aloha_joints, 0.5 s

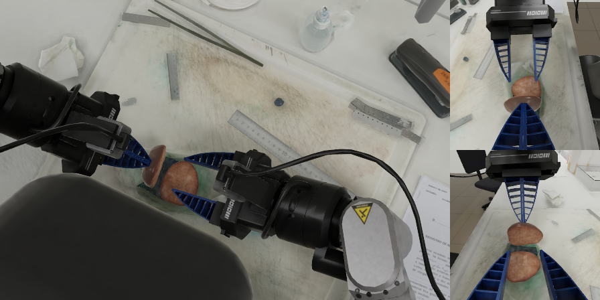R joints -11 -29 29 -94 89 -63 2, 233 33 71, -9 91 -41, 100 9 -1, 44. L joints 8 43 -12 -122 -103 -67 -23, 224 101 93, 7 -74 -67, -100 -10 0, 0. Camera 118 -81 1069, 17 8 -98, 43 -90 0
[0.145, 0.758, -0.204, -2.130, -1.791, -1.176, -0.403, 0.00, -0.190, -0.506, 0.500, -1.637, 1.553, -1.105, 0.037, 0.43]

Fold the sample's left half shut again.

[0.094, 0.704, -0.276, -2.139, -1.884, -1.173, -0.480, 0.00, -0.190, -0.514, 0.497, -1.640, 1.553, -1.103, 0.028, 0.00]
